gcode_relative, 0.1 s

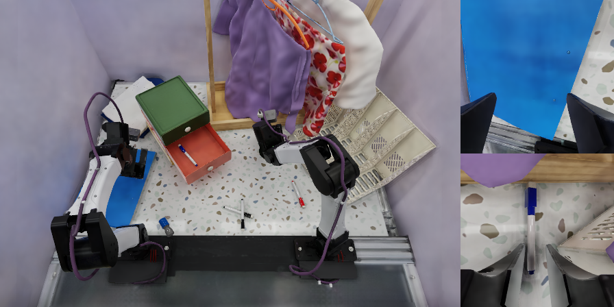R 427 -182 24, 79 -30 -54, -8 -92 39, 28. L 236 380 109, 36 28 -89, 0 -96 -30, 86. Camera -167 11 968, 49 0 -87, 0 -100 0

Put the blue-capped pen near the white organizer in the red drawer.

T1 G91 G1 X0.1 Y0.4 Z0.1 A0.0 B0.0 C0.0 S28.6
T2 G91 G1 X0.0 Y0.0 Z0.0 A0.0 B0.0 C0.0 S86.8
